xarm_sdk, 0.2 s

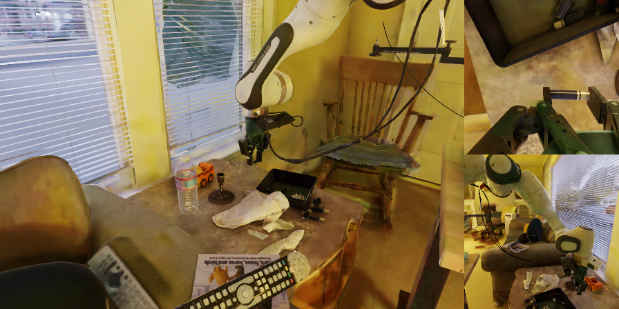R 676 -42 100, 0 2 -100, 25 97 2, 44. Camera 203 788 544, 52 -75 -40, -83 -56 -1
arm.set_servo_cartesian([676.1, -42.0, 100.4, 178.9, -0.1, 165.5])
arm.set_gripper_position(426)

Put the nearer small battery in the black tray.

arm.set_servo_cartesian([665.0, -41.3, 103.3, 179.8, -0.4, 165.7])
arm.set_gripper_position(36)
